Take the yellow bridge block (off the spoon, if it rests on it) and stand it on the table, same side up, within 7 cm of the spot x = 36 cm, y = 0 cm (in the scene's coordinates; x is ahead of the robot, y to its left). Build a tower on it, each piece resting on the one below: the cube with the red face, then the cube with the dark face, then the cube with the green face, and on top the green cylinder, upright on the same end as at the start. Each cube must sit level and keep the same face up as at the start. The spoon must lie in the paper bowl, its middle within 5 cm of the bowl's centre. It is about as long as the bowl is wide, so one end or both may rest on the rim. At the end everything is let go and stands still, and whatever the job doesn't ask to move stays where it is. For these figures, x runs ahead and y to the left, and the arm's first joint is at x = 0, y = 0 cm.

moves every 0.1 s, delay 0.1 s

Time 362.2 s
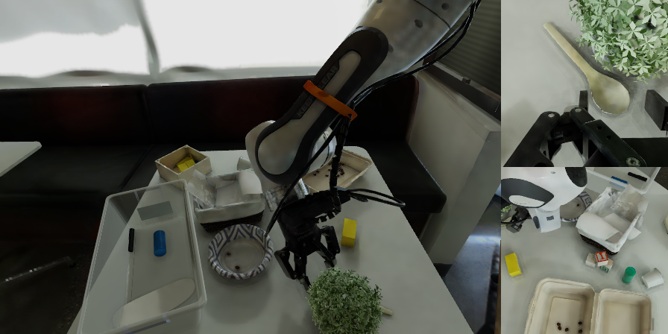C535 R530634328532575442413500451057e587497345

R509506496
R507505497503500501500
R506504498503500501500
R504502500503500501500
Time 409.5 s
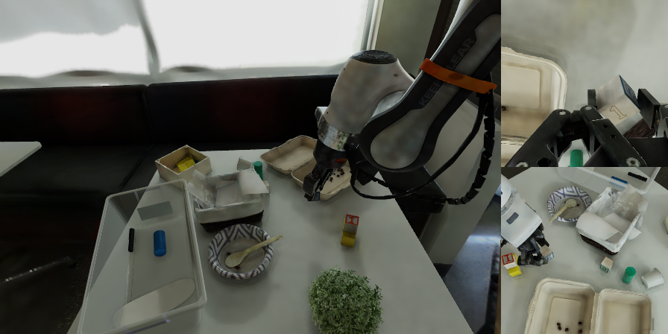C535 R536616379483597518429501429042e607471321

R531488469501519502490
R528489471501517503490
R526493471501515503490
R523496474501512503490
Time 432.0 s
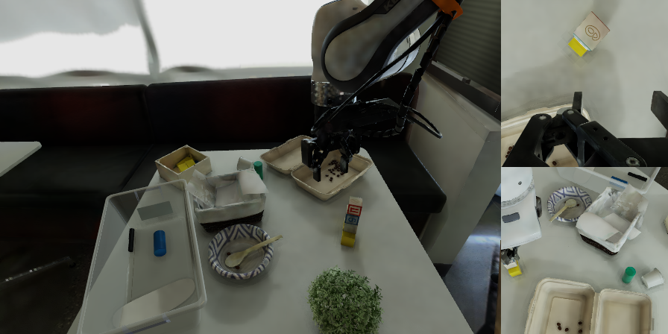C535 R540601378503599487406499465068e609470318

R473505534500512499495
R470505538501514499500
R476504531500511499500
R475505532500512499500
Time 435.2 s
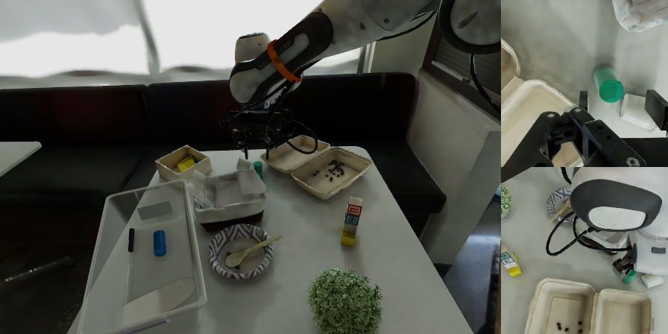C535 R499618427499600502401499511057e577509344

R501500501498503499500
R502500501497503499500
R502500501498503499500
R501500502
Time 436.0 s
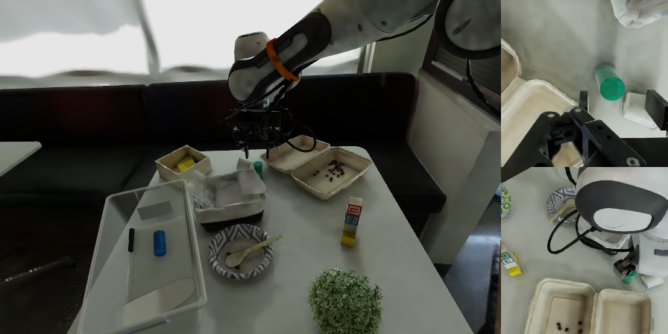C535 R499618427500600500401500515057e576511345

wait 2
R498508501
R496516503
R496516503
R497518503
R497517503
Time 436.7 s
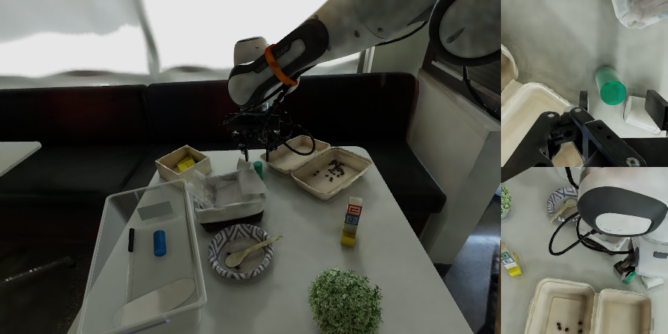C535 R499622427501600499401502514057e575513346

R497516504
R497514504
R496513505
R496511505
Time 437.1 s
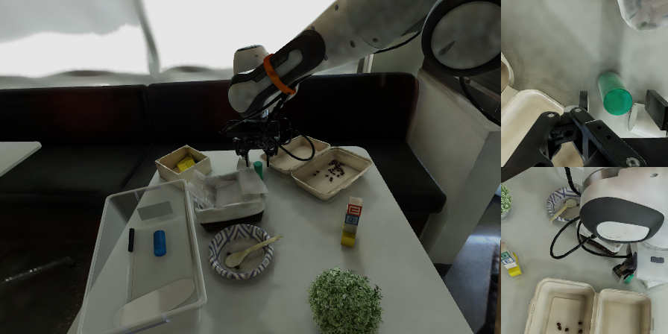C535 R500626427502600499401502514057e575516347

R495509505
R498506502
R500504500
R500502500
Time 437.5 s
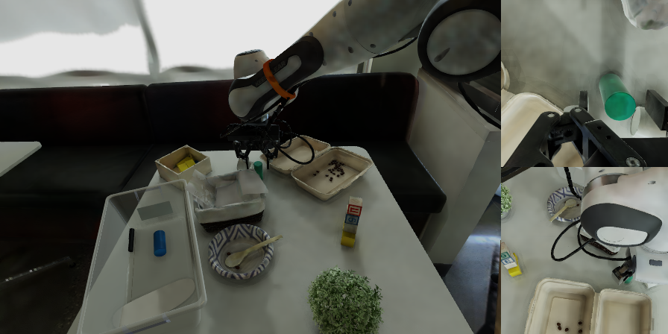C535 R499628427502600499401502514057e574517347

hold
hold
hold
hold
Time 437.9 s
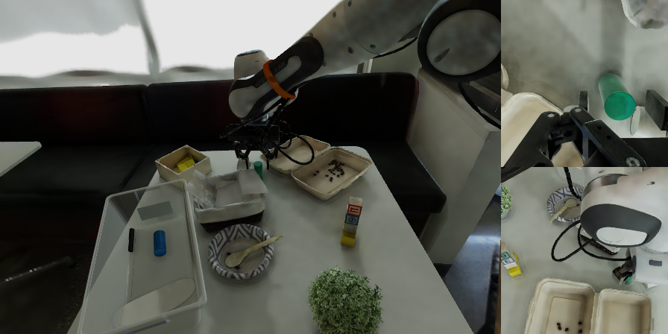C535 R499628428502600499401502514057e574517347

R501501498
R501499497
R501497497
R501495497
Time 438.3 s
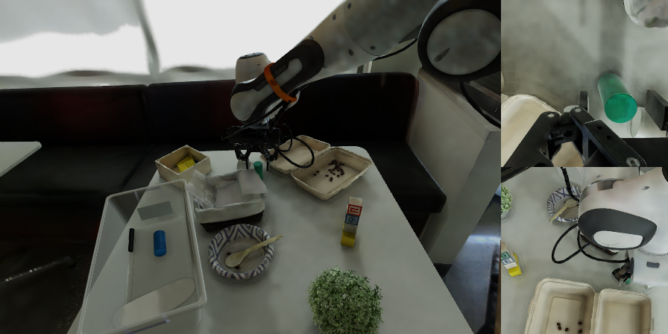C535 R499629427500600500401500515057e575516347

R501495498
R501496499
hold
hold
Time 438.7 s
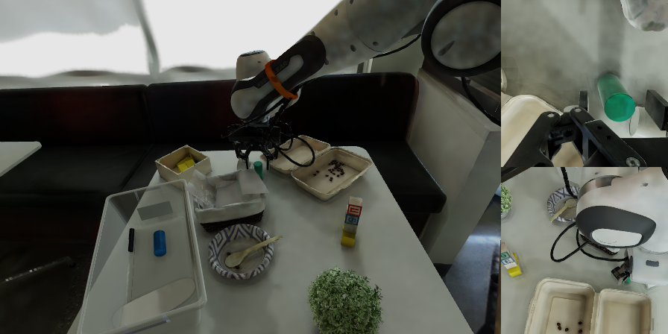C535 R499628427500600500401500515057e575515347

R501502500
hold
hold
hold
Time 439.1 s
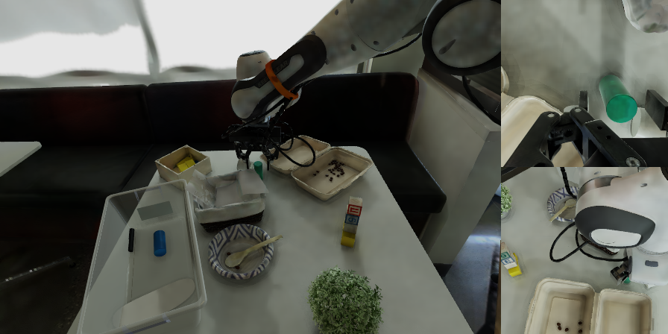C535 R500628427500600500401500515057e575515347

hold
R499501501500499500460
R499501501500499500460
R499501501500499500460
R500500501500500500460
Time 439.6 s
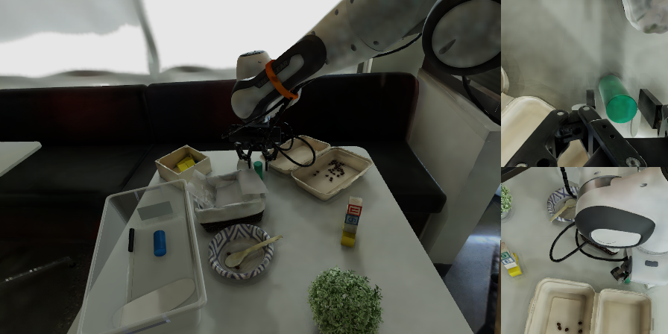C535 R500628427500600500401500515036e575515347

R500500502500500500465
R500500501500500500472
R499501501500500500473
R499501501500500500473
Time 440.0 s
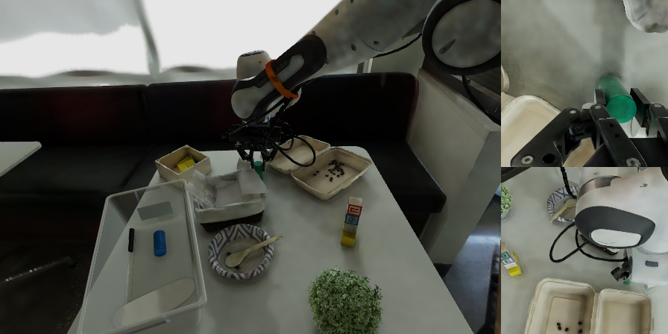C535 R499627427500600500401500514028e576513346

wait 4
R501486499
R504471497
R512456486
R521444475
R531447463
R538455455
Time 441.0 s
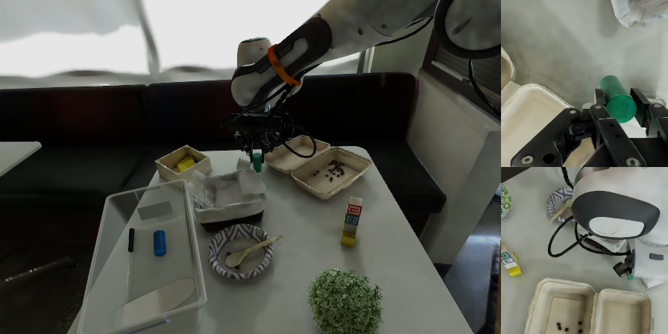C535 R500616426498600501401498515028e578507344

R542464450
R544472449
R545476450
R545478451
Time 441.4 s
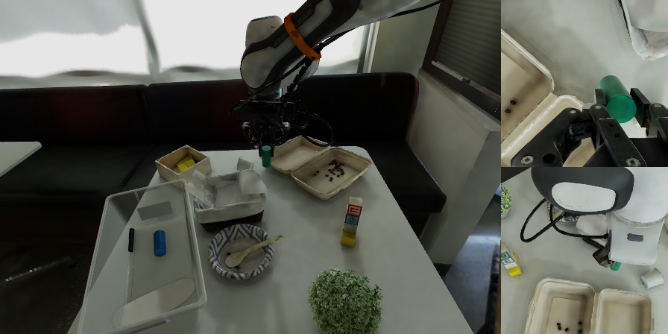C535 R508608414499600498401499514028e584493337

R537483462
R536483463
R537483462
R540483459502502499490
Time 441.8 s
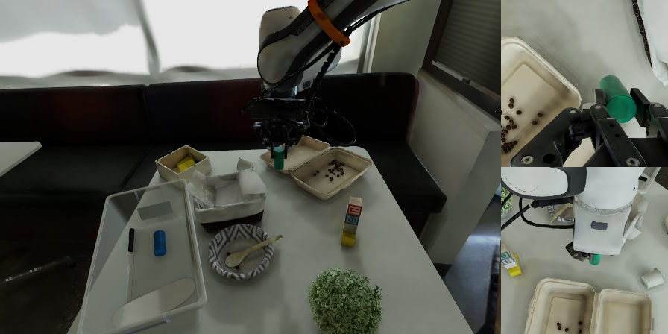C535 R517603404500600498401500512028e592482330

R533485467502502499490
R534484465502502500490
R536484464502503500490
R539484460502503500490
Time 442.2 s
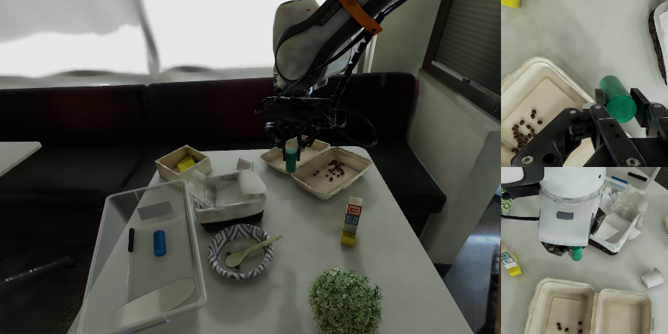C535 R523600396500600498401500512028e598477325

R533487467503503500490
R534486465503503500490
R535487463502503500490
R538487459502503500490
